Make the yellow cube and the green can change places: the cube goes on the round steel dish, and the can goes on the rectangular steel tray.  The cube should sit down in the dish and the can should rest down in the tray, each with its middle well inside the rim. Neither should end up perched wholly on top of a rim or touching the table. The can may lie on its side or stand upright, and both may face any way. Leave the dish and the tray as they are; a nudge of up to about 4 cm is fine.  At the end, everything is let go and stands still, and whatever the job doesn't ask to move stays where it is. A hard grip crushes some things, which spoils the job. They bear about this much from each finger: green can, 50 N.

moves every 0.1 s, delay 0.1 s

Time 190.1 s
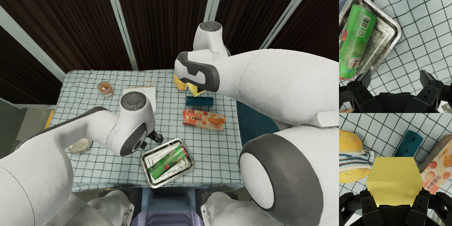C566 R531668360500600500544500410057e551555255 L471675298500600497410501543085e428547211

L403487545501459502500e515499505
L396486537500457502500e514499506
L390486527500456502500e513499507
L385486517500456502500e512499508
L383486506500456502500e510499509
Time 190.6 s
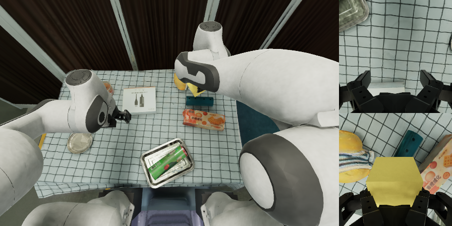C566 R531668360500600500544500410057e551555255 L428670314502600498401502486085e433547213

L382486494500456502500e509499509
L384485483500457502500e507499509
L388485472500458502500e506499509
L394486463499460502500e505500509
L401486455499461502500e504500510
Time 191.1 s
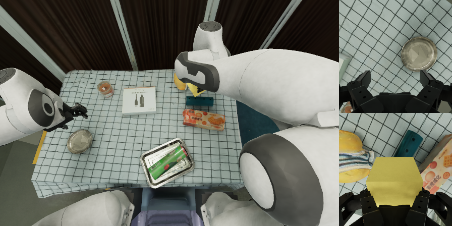C566 R531668360500600500544500410057e551555255 L384664307502600500422502437085e435547215

L410487450499463502500e503500510
L419488448499466502500e502500509
L430489447499469502500e501500508
L441490450498472502500e500500508
L452492454498475501500e500500507
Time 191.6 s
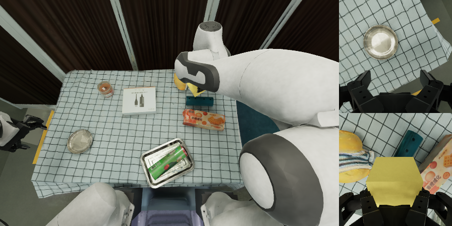C566 R531668360500600500544500410057e551555255 L353659287501600502455502411085e436547217

L462493460498479501500e499500506
L471495469498483501500e499500505
L481496479498488501500e500500504
L489498489498493501500e500500503
L495499495498495501500
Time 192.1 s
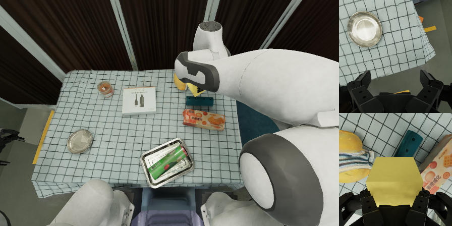C566 R531668360500600500544500410057e551555255 L343658275501600502472502404085e436547218

L497499498498497502500
L498499498498497502500
L498499498498497502500
L498499498498497502500
L497499498
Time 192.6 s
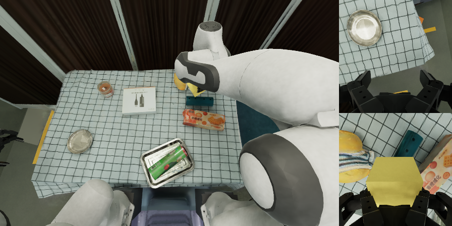C566 R531668360500600500544500410057e551555255 L343658276501600502474502403085e436547219

L497499497
L497499496
L497499496
L498499497
hold
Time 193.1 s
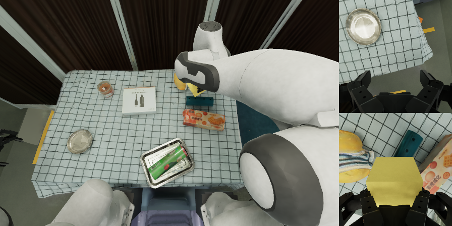C566 R531668360500600500544500410057e551555255 L342657275500600500475500403085e436547219

hold
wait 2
R493500501e498501501
R470499506501500502490e492504506
R436498512501499504490e483509513
R393497516501500507490e470516521
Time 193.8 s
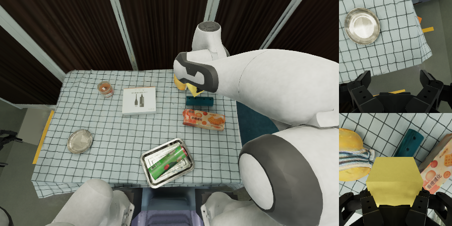C566 R526668360500600500546500411057e549556255 L342657275500600500475500403085e436547219

R352498515500501509490e456524529
R381503513499501507490e462523528
R362508504497501508490e452530531
R342510488495501509490e443537529
R379509491495502507490e454532524
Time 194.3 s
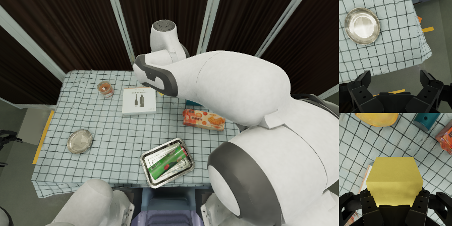C566 R477665359489599503548508413057e536560258 L342657275500600500475500403085e436547219

R354509471494501508490e443538519
R400508479494501506490e459530515
R375507458492501507490e449537509
R354507432490500508490e439543501
R383507445491500506490e450537501
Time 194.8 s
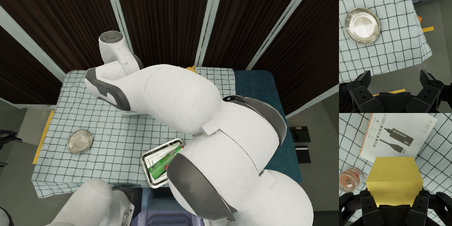C566 R434666345481598498549508413057e521568260 L342657275499600500475500403085e436547219

R373509424491499506490e444542494
R378511413489499505490e445545489
R413509438491500504490e459537494
R418509433491500503490e460538491
R432508440491501503490e466535491
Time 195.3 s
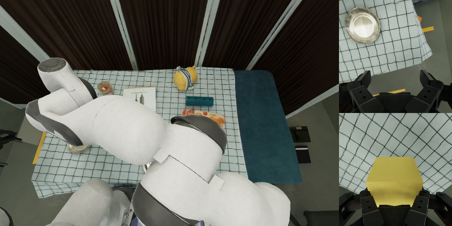C566 R391667313473596489553505415057e504578254 L342657275499600500475500403085e436547219

R447507453492501502490e473530494
R466506473494502501490e481524498
R481506491495502500490
R492505503495503500490
R496504507495503500490
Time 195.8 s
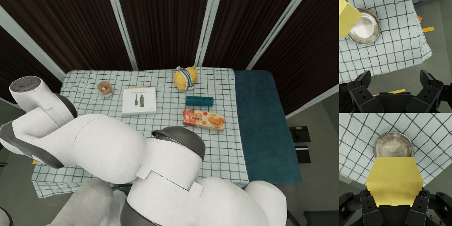C566 R376667297471595485555503416057e497583250 L342657275500600500475500403085e436547219

R496504505496503500490
R495505503496502500490
R494504502497502500490
R493502501
R494499501
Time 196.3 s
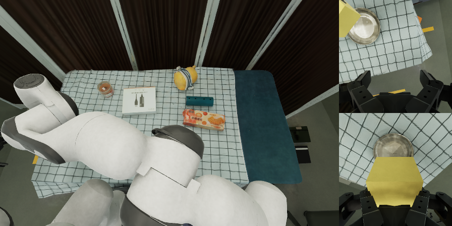C566 R376669298472594482553500415057e496585252 L342657275499600500475500403085e436547219

R497498500
R499497499
R501497499
R501498499
R502499498
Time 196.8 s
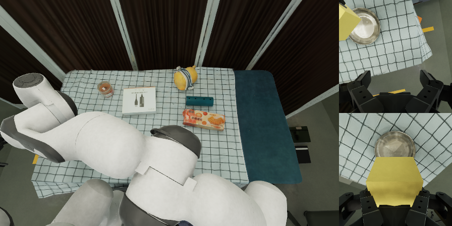C566 R374669299471594482552500415057e496587252 L342657275499600500475500403085e436547219

R502499498
R502500498
R502500498
R502500498
R502500498
R502500498
R502500498
R502500499
R502499499
R502499499
R501498500
R501498500
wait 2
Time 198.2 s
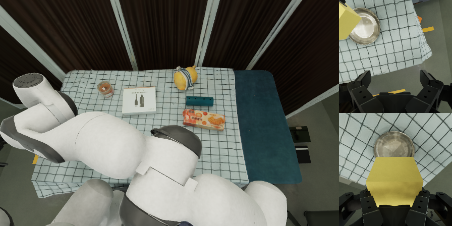C566 R375668298471594482552500415057e496586252 L342657275499600500475500403085e436547219

hold
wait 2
R497516500
R495530500
R493543500
R489552501
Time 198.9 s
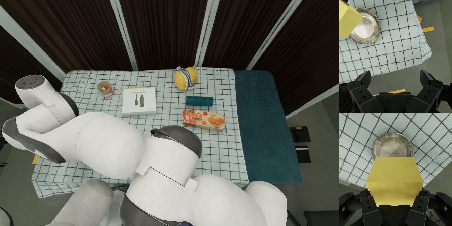C566 R376671297472594482552499415057e496587252 L342657275499600500475500403085e436547219

R487557501
R486557502
R487541503
R487539504501498503490
R487538505501498503490
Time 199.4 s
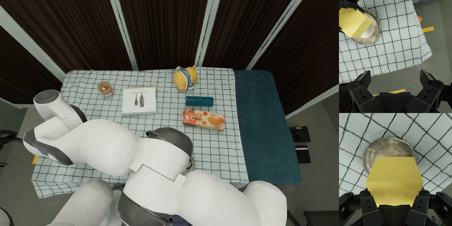C566 R375690296474595482551498414057e492594253 L342657275499600500475500403085e436547219

R487529505501498503490
R487527505501498503490
R486525505501498504490
R486517506501498504490
R486512506501498504490
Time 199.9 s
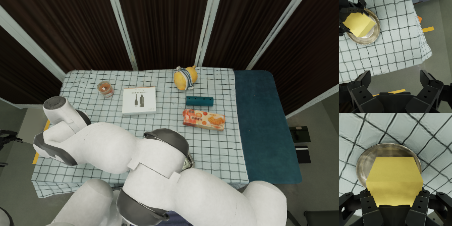C566 R375700296474595482551498414057e490599254 L342657275499600500475500403085e436547219

R487507506501498503490
R488505505501498503490
R488505505501498503528
R489505505501498503528
R489505504500499503528
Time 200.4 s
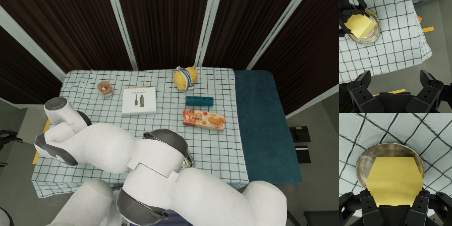C566 R374701296473595482552498415063e490601254 L342657275499600500475500403085e436547219

R491503504500499502522
R493500503500500502510
R496498502
R499497501
R501497500
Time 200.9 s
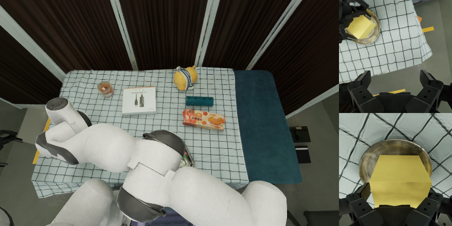C566 R372703297471594482552500415085e489604255 L342657275499600500475500403085e436547219

R502498500
R503499499
R503499499
R503499499
R509480503
R514462506
R517443507
R521430505
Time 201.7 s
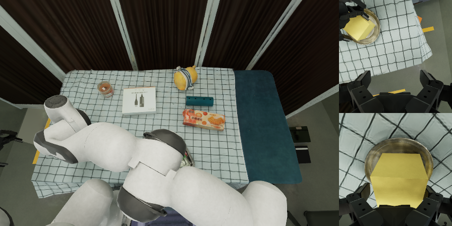C566 R371696300469594483552502414085e490600255 L342657275499600500475500403085e436547219

R521429499499499497500
R519434496499499497500
R517459494500499496500
R515482495500500495500
R514500496500501495500
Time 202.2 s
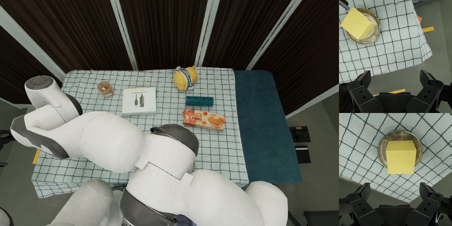C566 R373672301467593482553502415085e495590254 L342657275499600500475500403085e436547219

R513508498500501495500
R512507498500501495500
R510504499501501496500
R508501500501501496500
R507499501501501497500
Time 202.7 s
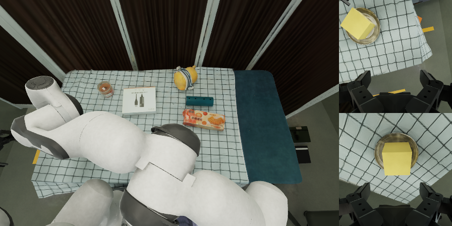C566 R375675300469593481553500415085e495588254 L342657275499600500475500403085e436547219

R505497500
R503497499
R502498499
hold
hold
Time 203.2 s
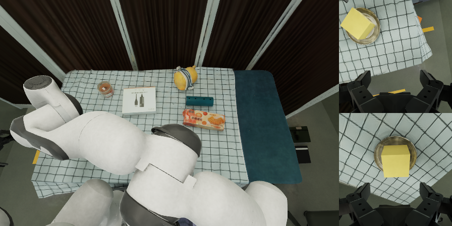C566 R376674300471594482553500415085e496588253 L342657275499600500475500403085e436547219

hold
hold
hold
hold
hold
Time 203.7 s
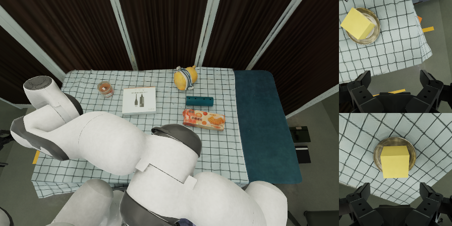C566 R377674300471594482553500415085e496587253 L342657275499600500475500403085e436547219

hold
hold
hold
hold
hold
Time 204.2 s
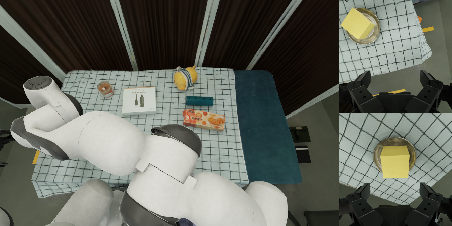C566 R377674300471594482553500415085e496587253 L342657275499600500475500403085e436547219

hold
hold
hold
hold
hold
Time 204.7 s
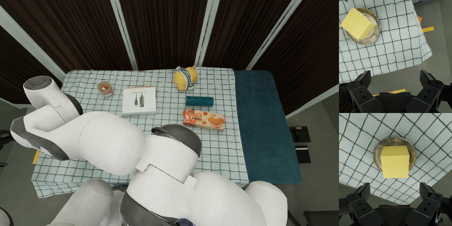C566 R377674300471594482553500415085e496587253 L342657275499600500475500403085e436547219

done
